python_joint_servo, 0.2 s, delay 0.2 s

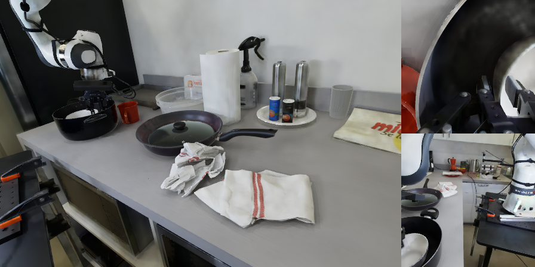R joints 22 39 16 -114 -3 148 -31, 443 389 58, -14 10 -99, -92 35 17, 26. Camera 265 -664 398, 50 75 -44, 80 -59 -9
arm.servo_j([0.378, 0.673, 0.286, -1.985, -0.058, 2.579, -0.536])
arm.gripper.move(0.026)

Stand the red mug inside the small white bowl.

arm.servo_j([0.375, 0.665, 0.290, -1.985, -0.055, 2.565, -0.538])
